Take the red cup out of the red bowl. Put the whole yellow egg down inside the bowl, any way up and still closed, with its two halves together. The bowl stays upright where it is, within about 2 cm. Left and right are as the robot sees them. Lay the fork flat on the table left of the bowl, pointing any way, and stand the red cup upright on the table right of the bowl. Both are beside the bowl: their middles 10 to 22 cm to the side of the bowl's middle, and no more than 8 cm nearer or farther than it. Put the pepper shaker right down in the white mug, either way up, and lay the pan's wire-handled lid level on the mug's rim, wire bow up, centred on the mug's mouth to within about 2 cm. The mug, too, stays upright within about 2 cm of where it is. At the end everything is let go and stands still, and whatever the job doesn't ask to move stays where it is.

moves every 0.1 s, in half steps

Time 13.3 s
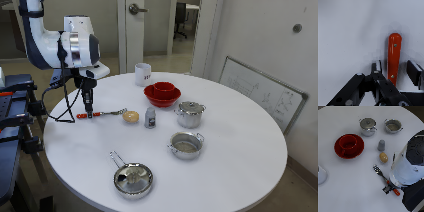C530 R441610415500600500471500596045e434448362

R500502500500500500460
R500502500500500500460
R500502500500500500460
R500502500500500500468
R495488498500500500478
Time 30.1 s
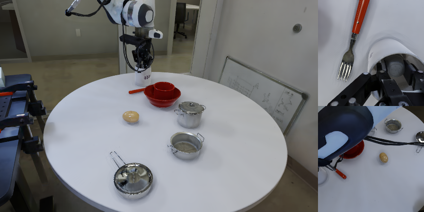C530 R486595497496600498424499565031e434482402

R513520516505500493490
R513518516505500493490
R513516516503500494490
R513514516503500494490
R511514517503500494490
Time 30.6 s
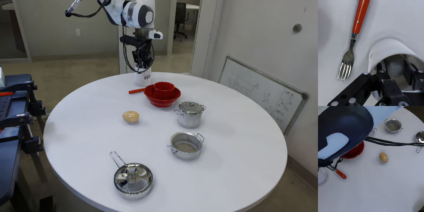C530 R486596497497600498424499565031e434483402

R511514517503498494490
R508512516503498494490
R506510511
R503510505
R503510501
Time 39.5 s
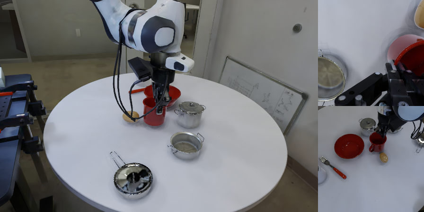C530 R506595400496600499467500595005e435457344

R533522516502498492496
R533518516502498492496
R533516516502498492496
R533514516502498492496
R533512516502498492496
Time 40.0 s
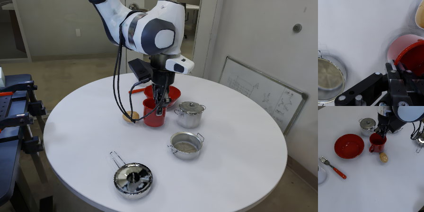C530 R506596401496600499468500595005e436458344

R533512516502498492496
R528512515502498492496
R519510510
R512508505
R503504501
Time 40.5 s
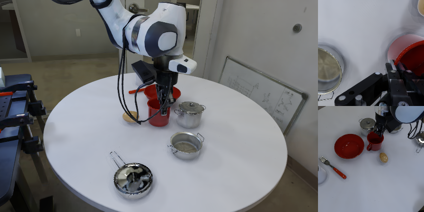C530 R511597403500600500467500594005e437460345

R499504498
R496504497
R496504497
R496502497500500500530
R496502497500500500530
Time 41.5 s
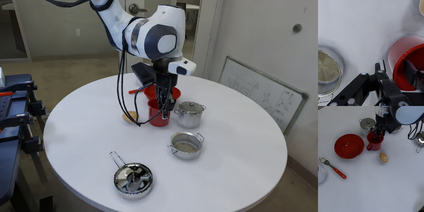C530 R511598403500600501467500594035e437460345

R484418499
R456400503498508501505
R426396505497514504505
R379426512495532507526
R347458518495548507521
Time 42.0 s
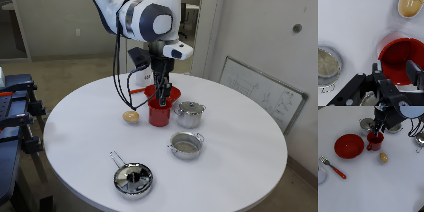C530 R505587407502600502476498597046e433452345

R338504518497552506529
R344534517496548505520
R387556501494532501511
R426566492494518501500
R464562487496508500500
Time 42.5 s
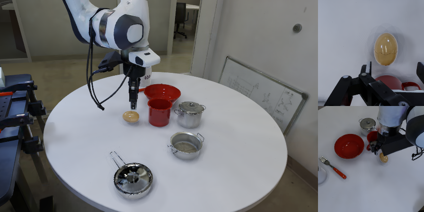C530 R483596411499600501499499600071e432448350

R484560491
R493560495
R499562498
R500554500
R498544501
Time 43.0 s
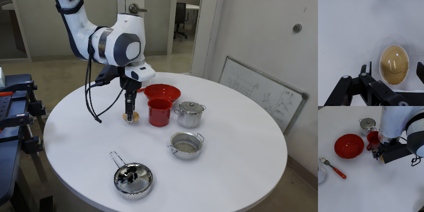C530 R481607409499600500500500600071e436454352

R499528503
R501512502
R504502503
R505498502
R503496501
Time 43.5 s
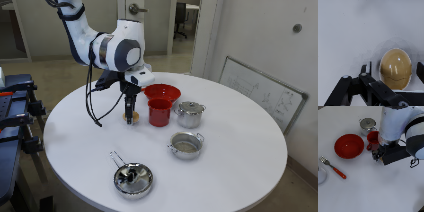C530 R481610410499600500500500600071e437456353

hold
hold
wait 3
R501498497499500498460
R501498497499500498460
R501498497499500498460
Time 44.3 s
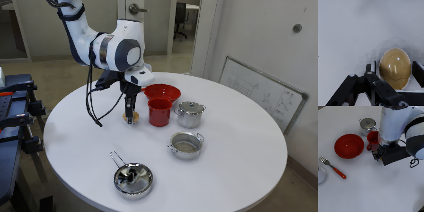C530 R481610410499600500500500600054e437456353

R499498498500500500460
R496484497500500500460
R491472496500500500460
R488438495500500500460
R486406494500500500460
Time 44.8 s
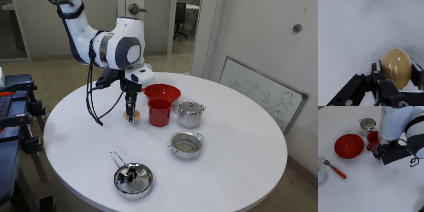C530 R482607410501600500500500600044e436454353

R487368500
R489344501
R508356519496490505490
R526376536494480506490
R551432570492466506490
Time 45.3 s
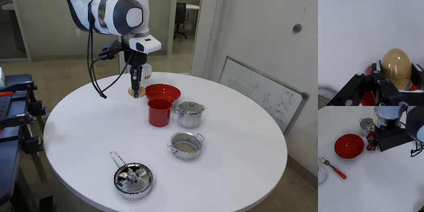C530 R487584416503600502497499600044e429442352

R573480599495454507490
R589526620498446508490
R597562636498440510490
R592590630502444512490
R590604618502448512490
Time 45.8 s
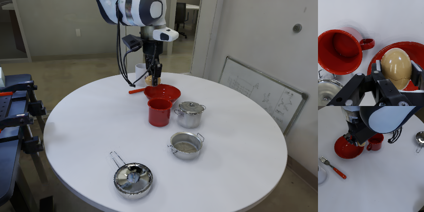C530 R502585438504600500464502593044e436453362

R576612589501460511490
R564612566500470509490
R547602538499482507490
R534590521499490507490
R521572505498494505490
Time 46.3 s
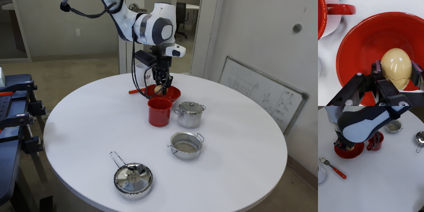C530 R510601450502600501451500587044e442474372

R513556495497496506490
R507542492497498506490
R504532491497498504490
R502526490497496504490
R501522488497496504490
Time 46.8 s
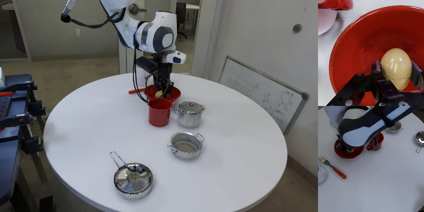C530 R511607450502600501451500587044e443479374

R500518491498498505490
R500516491
R500514491
R500514491
R500512491498498505490
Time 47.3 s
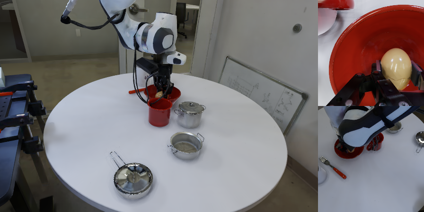C530 R511608450502600501451500587044e443480374

R498512492
R497508495
R497504499
R496498502
R495498503
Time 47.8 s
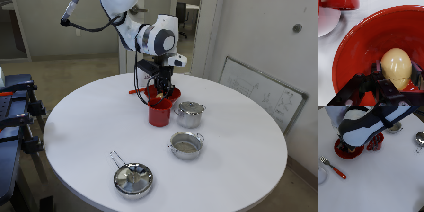C530 R511609448500600500450501586044e443482374

R495498503
R496498505
R496498502
R498498501
hold
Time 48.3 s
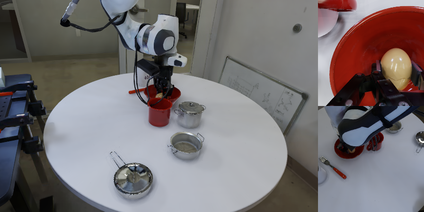C530 R511609449499600500450500587044e443482374

hold
R500500500500500500522
R500502500500500500522
R500502500500500500522
R500502500500500500515
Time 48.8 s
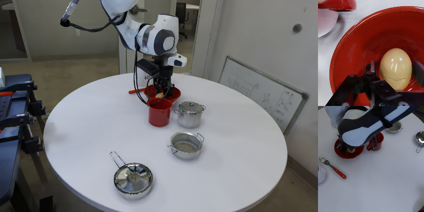C530 R511609449499600500450500587063e443482374

R496492497500500500506
R494482497
R492454493
R489430488
R485396467497496499500
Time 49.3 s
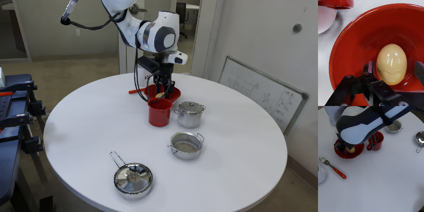C530 R511605450499600502450498587066e443479372

R480370445497494499500
R472372400495480498500
R464384359495468498500
R453422321495454498492
R444454301496444500492
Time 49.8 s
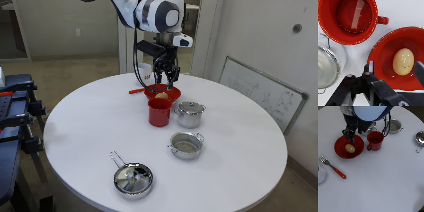C530 R511587433499600501437498578061e440464357

R439478295495434498488
R438488302498426496494
R441490312501422493489
R442488318501418493494
R443484320501416493489
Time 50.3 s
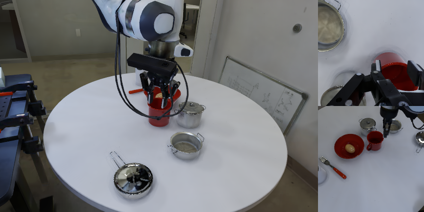C530 R503587396496600500409497542045e430455333

R446482321501416493495
R448482321501418493490
R449482323502422490495
R453486326502428490490
R455490329500432491495
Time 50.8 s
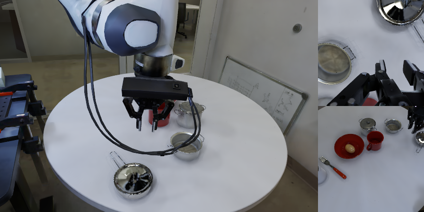C530 R496586361496600500400496495032e417451315

R461506346501444493495
R469522365500454491500
R480544411500470491500
R489566449501482493500
R493574488502490492500
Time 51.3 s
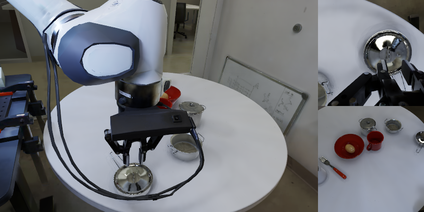C530 R490592338496600499404496474029e409452306

R504576507502494492500
R508566511502496492500
R508554511502498492500
R511534508501500493500
R512518505500502491500
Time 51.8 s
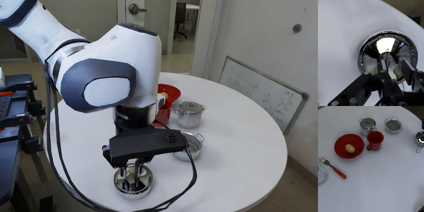C530 R488602339496600500405496470029e412459305

R514508504500502491500
R514502504500504491500
R511502503500504491500
R511502503500502491500
R506502503501502493500
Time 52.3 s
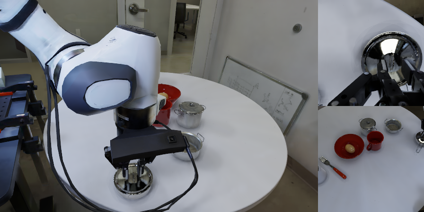C530 R490603339498600500404499471029e412459305

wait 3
R496498500
R496498500
R496498500
R497498499
R497498499
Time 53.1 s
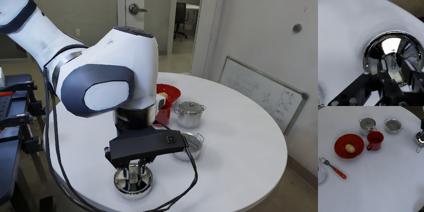C530 R490603339500600501404500472029e412459305

R499498498
R499496498
R498496496
R498496496
R498496496
R499498498
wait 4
R500500500500500500472
R500500500500500500472
R500500500500500500474
R500500500500500500484
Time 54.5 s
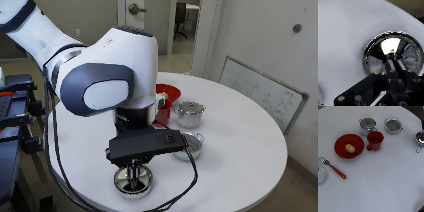C530 R490603339500600500404500472005e412459305

R496486500500500500493
R489470501
R489436508
R491404516
R496394552
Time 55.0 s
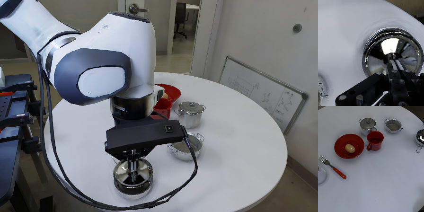C530 R490596341502600501404502472002e410454306

R496394582499502503498
R491422625497502506498
R489448655495506507498
R488468674495508507498
R492478681495508507498
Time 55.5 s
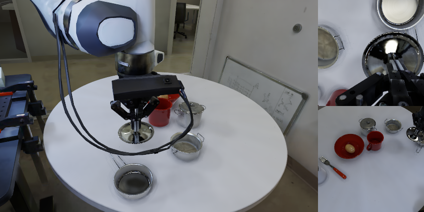C530 R489584366502600502403503474002e413446315

R495480679496510505498
R499478673496512505498
R502478671496512505498
R507478671496512505498
R512478672495514503498
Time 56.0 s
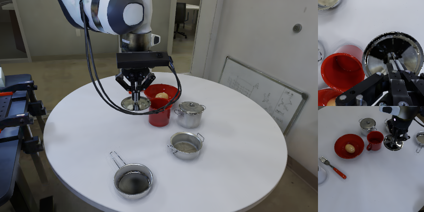C530 R486581400502600502402502479002e423445330

R515480678496514505498
R513484683496514505498
R512488686498514505498
R512492689499514507498
R512496689500514509498
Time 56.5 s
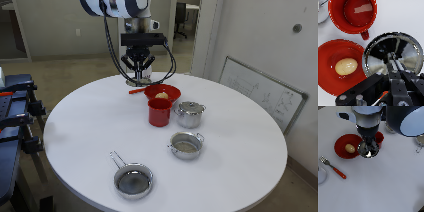C530 R486577434504600500401503486002e432448349

R512498689500514509498
R511498691500514509498
R509500692500514509498
R508502690500514509498
R507506684498514510498
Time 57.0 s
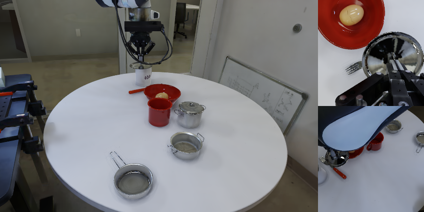C530 R486573469505600501400505491002e436456371

R508510677497514511498
R511524657497512511498
R512536638497510511498
R512558600498508513498
R511576567496508514498
